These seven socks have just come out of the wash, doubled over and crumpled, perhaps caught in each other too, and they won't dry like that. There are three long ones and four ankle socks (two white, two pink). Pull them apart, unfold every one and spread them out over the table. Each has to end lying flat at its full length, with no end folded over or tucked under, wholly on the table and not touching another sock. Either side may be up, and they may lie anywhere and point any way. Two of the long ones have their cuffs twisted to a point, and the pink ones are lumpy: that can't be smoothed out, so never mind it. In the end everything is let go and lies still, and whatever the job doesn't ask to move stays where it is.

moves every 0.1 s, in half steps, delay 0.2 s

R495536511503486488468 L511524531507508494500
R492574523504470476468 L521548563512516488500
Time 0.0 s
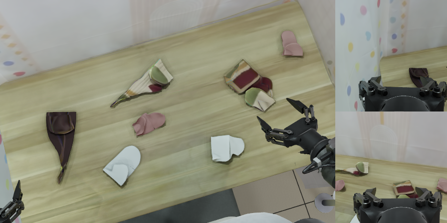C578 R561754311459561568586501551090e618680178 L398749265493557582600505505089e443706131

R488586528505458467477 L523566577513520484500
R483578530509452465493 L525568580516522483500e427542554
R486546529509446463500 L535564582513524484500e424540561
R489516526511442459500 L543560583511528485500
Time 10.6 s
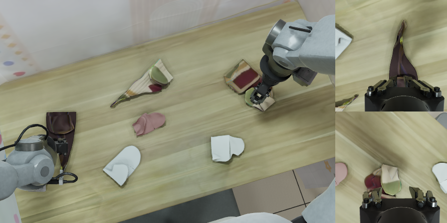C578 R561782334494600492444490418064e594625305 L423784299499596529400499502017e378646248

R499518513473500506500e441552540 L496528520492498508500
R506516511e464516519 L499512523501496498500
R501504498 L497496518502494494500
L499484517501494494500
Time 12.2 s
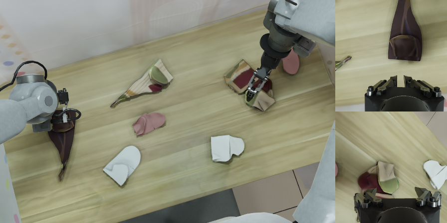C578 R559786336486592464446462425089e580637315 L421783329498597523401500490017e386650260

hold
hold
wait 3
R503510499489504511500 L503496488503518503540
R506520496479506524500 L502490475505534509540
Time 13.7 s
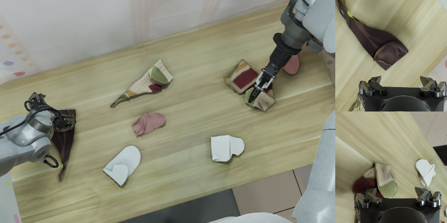C578 R559792334464578448453437438089e582657318 L424780321498591542427470561089e384643256

R503472482507500494500 L503508453511560535500e523490523
R508468477507500494500 L497510455511554535500e523500527
R513470469505500493500 L502516455507544529500
R515472465504500495500 L499516461505534524500
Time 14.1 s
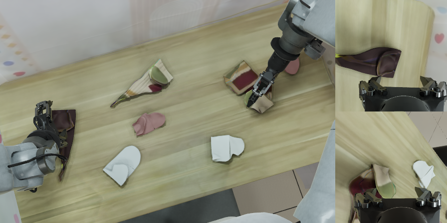C578 R558788331468582452450443435089e585648316 L425780313496585553474448581089e389639260

R520478458506500496500e552458466 L501510477503518512500
R524484454507502494500e560464462 L501506487
R520492452506502496500
R525498452506500496500
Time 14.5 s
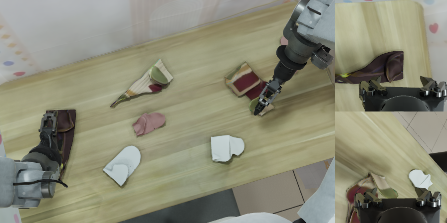C578 R562784325472585455449448432089e590639312 L425783307496582557498443582089e393640265

R530504454506500496500
R532506455506500496500e556492461
R518502473e542500472
R498498488
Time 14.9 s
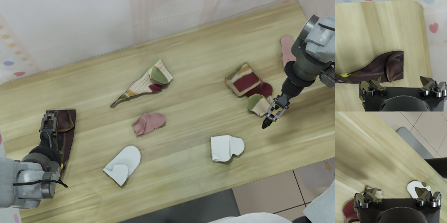C578 R569784315476589460446454429089e599634305 L425783306496582557498442582089e393640265

hold
hold
hold
hold
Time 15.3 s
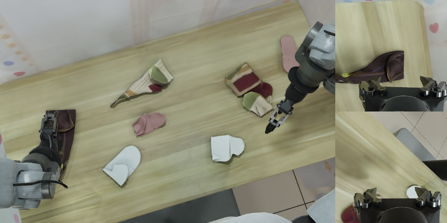C578 R570784313476589461446454429089e604634302 L425783306496582557498443582089e393640265

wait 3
R489504526514502488488 L492514509
R476506551530506476488 L486528518502500501500
R455498570540506472491 L486530527506500501500
R447498578546504468500 L495524528506502501500
R455498559542502472500e435476529 L498516525
